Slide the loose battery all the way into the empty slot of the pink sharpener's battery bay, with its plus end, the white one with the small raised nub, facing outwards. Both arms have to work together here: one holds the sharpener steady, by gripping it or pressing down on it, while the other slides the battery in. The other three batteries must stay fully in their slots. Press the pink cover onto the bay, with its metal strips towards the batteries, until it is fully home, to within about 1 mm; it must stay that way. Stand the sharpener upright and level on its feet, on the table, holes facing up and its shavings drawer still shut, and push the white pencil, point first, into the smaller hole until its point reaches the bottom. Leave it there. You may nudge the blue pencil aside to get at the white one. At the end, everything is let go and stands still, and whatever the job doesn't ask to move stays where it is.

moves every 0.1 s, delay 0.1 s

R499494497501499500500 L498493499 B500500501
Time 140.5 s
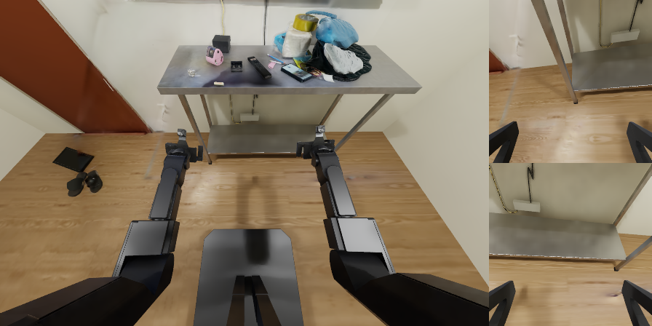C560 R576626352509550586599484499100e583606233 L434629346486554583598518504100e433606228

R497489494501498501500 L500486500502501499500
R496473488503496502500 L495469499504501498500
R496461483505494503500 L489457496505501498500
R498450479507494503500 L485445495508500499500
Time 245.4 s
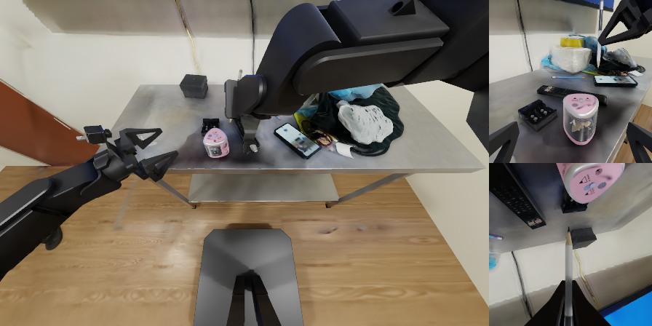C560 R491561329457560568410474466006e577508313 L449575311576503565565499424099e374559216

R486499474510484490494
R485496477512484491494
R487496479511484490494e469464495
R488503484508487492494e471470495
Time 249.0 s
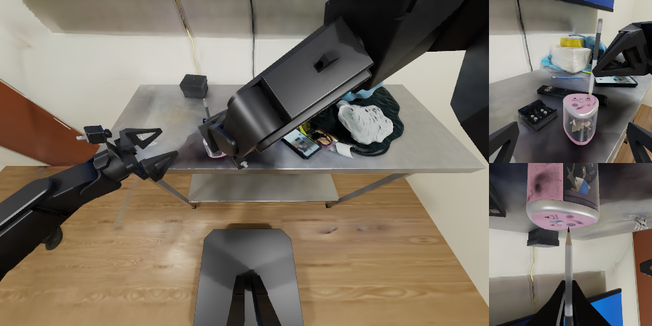C560 R477573323448553567421500438006e553501314 L449575311576503565565499424099e374559216

R500502500
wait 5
R500502500
R500504499501500500494
R500507499
R499507498
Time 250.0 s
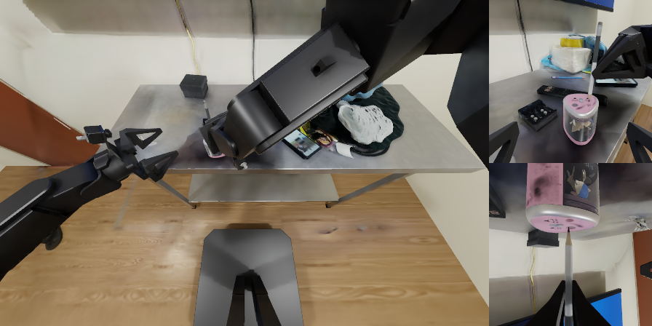C560 R476575322447553567421500438006e552502314 L449575311576503565565499424099e374559216

R500505500
R500503501
R501504501
R501504500e503510502
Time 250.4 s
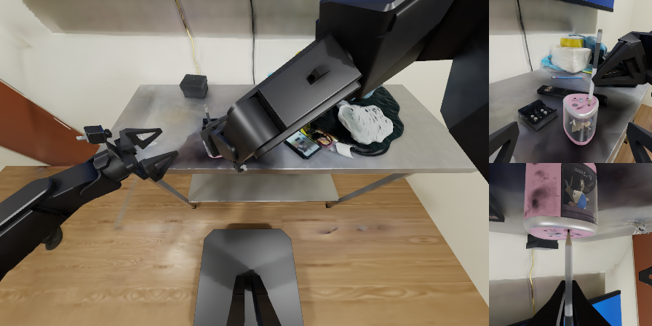C560 R477577322448553567421501438006e552504315 L449575311576503565565499424099e374559216

R501503500e503509502
R500502499
R499496501
R500495501
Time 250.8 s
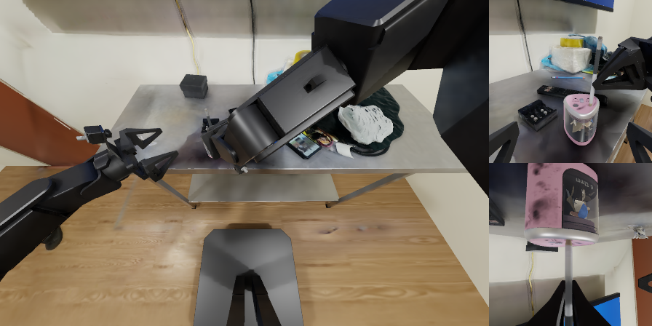C560 R476579322448553567422501438006e552506315 L449575311576503565565499424099e374559216

R500495502
R500495501
R500496501
R500497500
R501498500
hold
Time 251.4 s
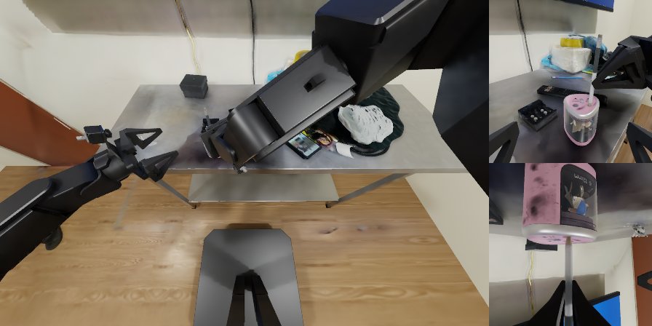C560 R476578322447553567422500438006e552507315 L449575311576503565565499424099e374559216

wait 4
R501502500
R501505500
R502511500
R502515500
R503515500
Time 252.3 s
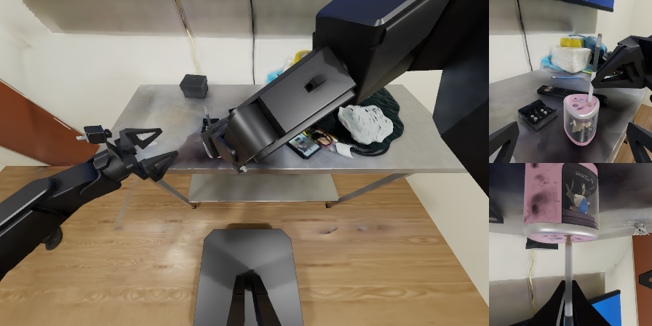C560 R476579322447552567422500438006e552508316 L449575311576503565565499424099e374559216

R502513502
R501511502e501514502
R501513501e502517502
R502511500
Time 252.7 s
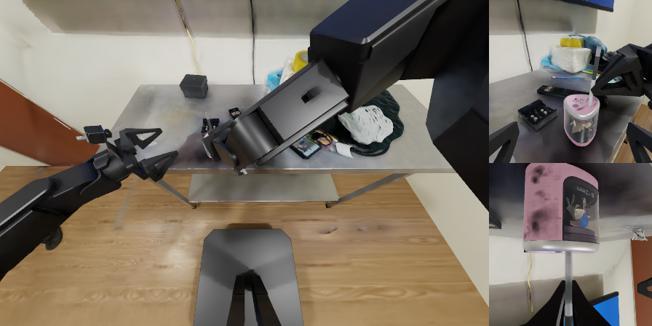C560 R476583322447553566422500437006e552511316 L449575311576503565565499424099e374559216

R501506502
R501506502
R502508502
R502508501
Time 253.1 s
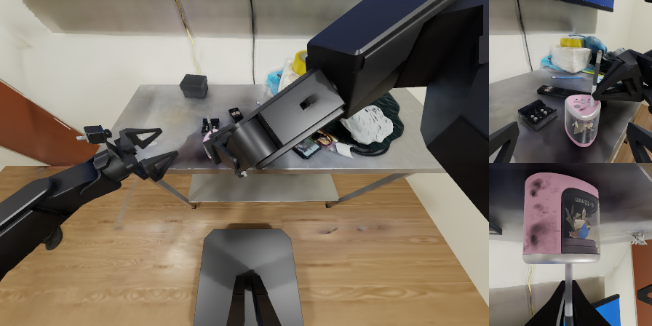C560 R476585321447553566422500438006e553514316 L449575311576503565565499424099e374559216

R503506502
R502506502e502507501
R502506502e502507501
R503505501
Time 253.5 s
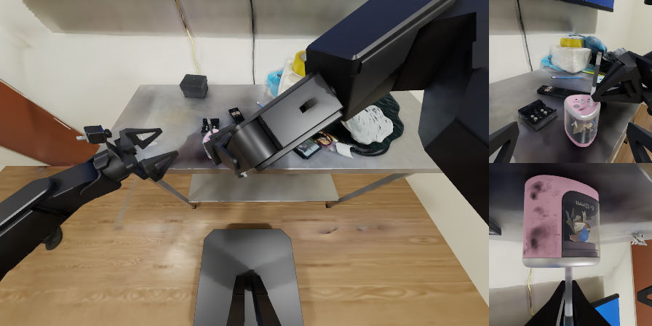C560 R476585322446552567422500437006e553515316 L449575311576503565565499424099e374559216

R503505500
R502504501
R502504501
R502504500
R502504500
R502504500
R502504500
R502504501
R502504501
R502504500
R502504500
R501502501499501499514
R501500501499501499506
R501499501500500499522
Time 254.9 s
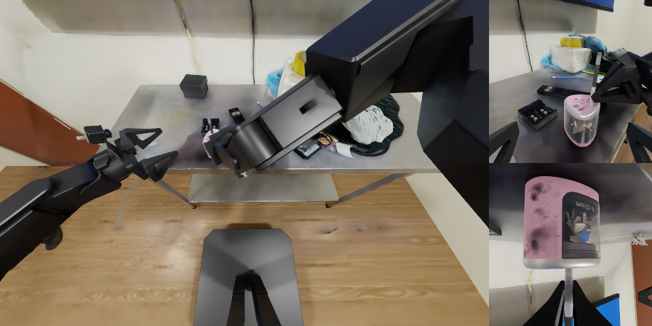C560 R477586322448553567421500438014e553516316 L449575311576503565565499424099e374559216

R499495500501499500516
R499495501501500500511
R499495500
R498494500
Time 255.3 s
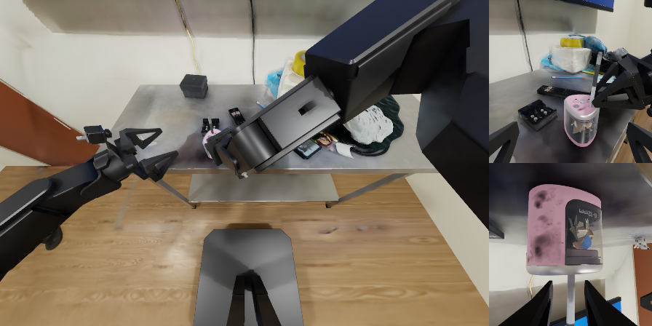C560 R477587322448554567421501438029e553516317 L449575311576503565565499424099e374559216

R498495500
R498496500
R500494497
R502493494
R507487485
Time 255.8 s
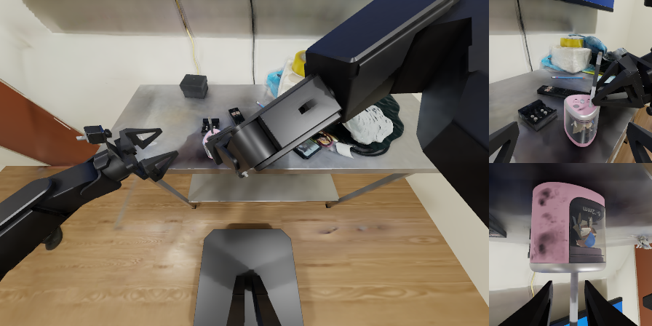C560 R477585322449553568421502439029e554516316 L449575311576503565565499424099e374559216

R513483478
R517475470499498502500
R519471466498497502500
R517469462497496503500e518506500
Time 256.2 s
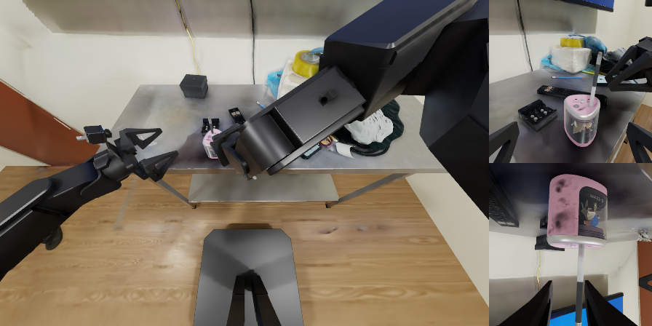C560 R485576315450553569420503440029e559516316 L449575311576503565565499424099e374559216

R518468464498497502500e512500499
R509473474500497503500
R504480485501498504500
R503492493e499486499
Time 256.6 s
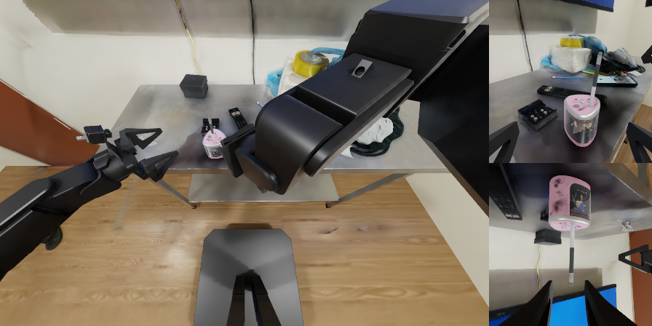C560 R491567304449554567421501439029e563515316 L449575311576503565565499424099e374559216

R500496498e498486499
R502496501503499499500
R501501497
R501504496
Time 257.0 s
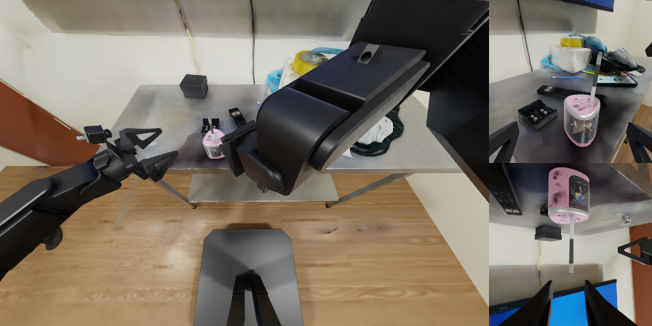C560 R491565305448552568421501439029e563512316 L449575311576503565565499424099e374559216

R501503497
R501501498
hold
hold
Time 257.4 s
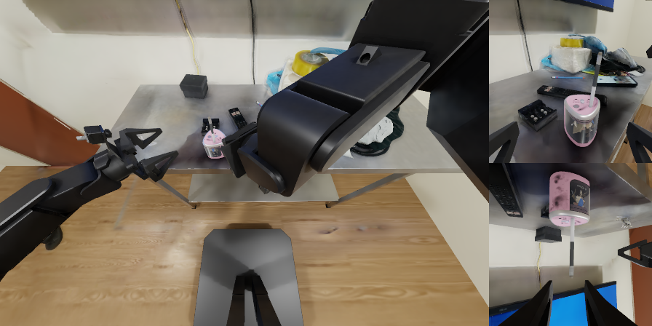C560 R491565304448553567421501439029e563512316 L449575311576503565565499424099e374559216

hold
hold
hold
hold
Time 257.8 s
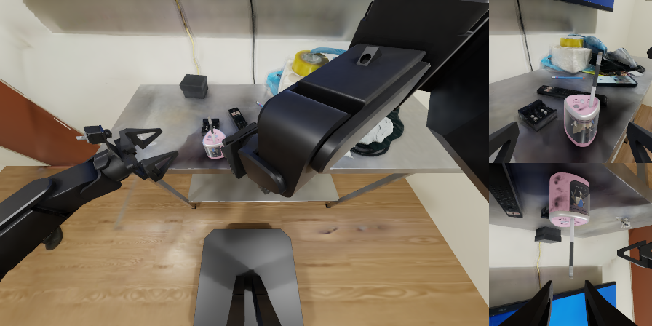C560 R491566304448553567421501439029e563512316 L449575311576503565565499424099e374559216

hold
hold
hold
hold
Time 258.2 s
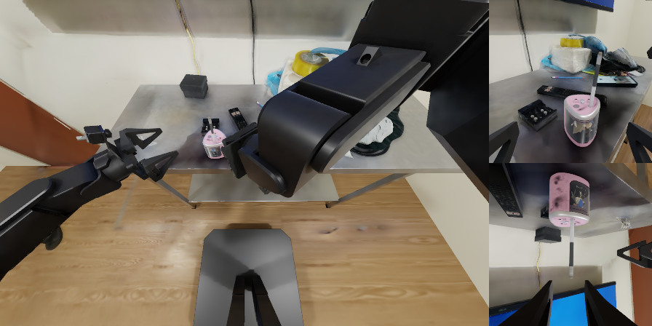C560 R491566304448553567421501439029e563512316 L449575311576503565565499424099e374559216

hold
hold
hold
hold
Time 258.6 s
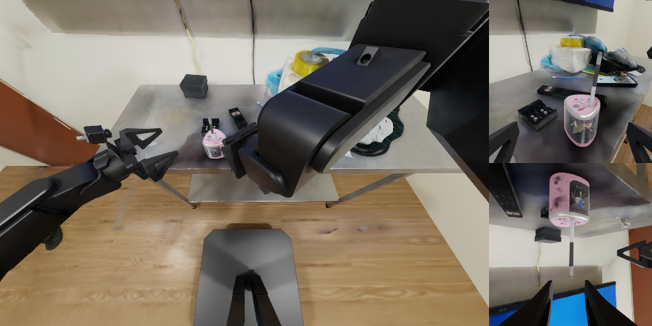C560 R491566304448553567421501439029e563512316 L449575311576503565565499424099e374559216

done
